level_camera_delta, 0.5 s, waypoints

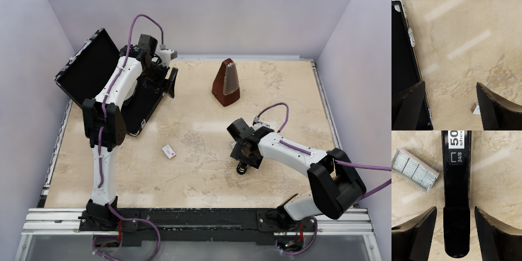R 185 922 375, 16 93 33, 90 0 -44, 54. L -124 832 627, 40 88 25, 84 -24 -48, 72. Camera 955, 0 88 48, 100 0 0

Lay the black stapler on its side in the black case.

R501497501501501499446 L502499498500500499500
